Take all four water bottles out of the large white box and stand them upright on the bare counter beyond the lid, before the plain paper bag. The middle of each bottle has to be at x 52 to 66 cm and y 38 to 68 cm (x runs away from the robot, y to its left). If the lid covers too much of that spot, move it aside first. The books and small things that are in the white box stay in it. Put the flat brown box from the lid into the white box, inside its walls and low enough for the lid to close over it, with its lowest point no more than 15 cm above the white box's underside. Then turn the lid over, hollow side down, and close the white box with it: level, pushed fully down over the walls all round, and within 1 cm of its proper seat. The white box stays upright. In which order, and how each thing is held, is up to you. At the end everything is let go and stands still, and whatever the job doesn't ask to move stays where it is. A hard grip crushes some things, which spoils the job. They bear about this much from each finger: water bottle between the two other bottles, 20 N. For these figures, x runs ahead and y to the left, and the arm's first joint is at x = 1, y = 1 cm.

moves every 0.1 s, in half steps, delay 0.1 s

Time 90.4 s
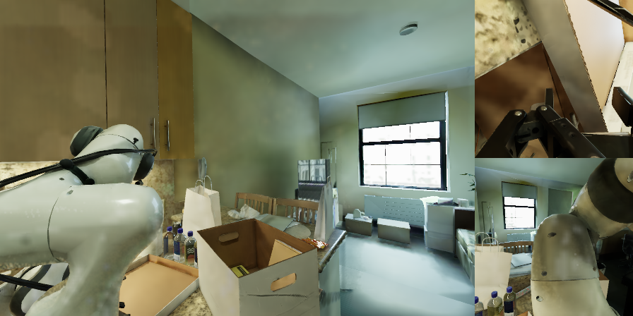C499 R392639419558554561551418524063e410497392

hold
R502496501
R502494501
R502494501
R502494501
R502494501
R502494501
R502494501
R502494501
R502494501
R502494501
R502494501
R503496499
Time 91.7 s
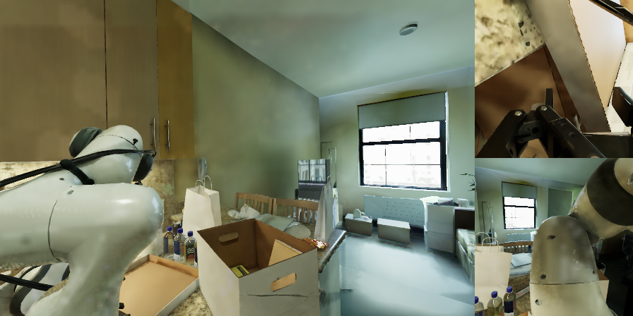C499 R392640419558554562552418523063e409498392

R503496499
R503498497
R503498497
hold
hold
